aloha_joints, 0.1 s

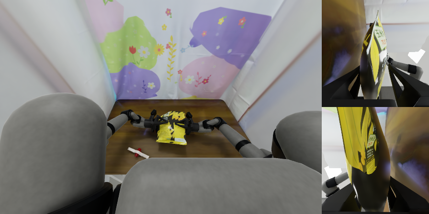R joints -2 32 -15 -88 72 67 -50, 418 -38 100, 8 100 0, 1 0 -100, 43. L joints -21 30 -35 -69 65 62 -68, 424 25 102, -8 -100 1, 0 1 100, 64. Torso joints 648. Base. Camera 67 61 638, 69 -1 -72, 0 -100 1
[-0.362, 0.528, -0.616, -1.208, 1.128, 1.076, -1.186, 0.71, -0.027, 0.567, -0.269, -1.542, 1.250, 1.173, -0.873, 0.48, 0.648, 0.000, 0.000, 0.000]

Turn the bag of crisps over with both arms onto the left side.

[-0.362, 0.546, -0.616, -1.237, 1.161, 1.084, -1.153, 0.66, -0.020, 0.572, -0.261, -1.562, 1.277, 1.183, -0.845, 0.44, 0.648, 0.000, 0.000, 0.000]
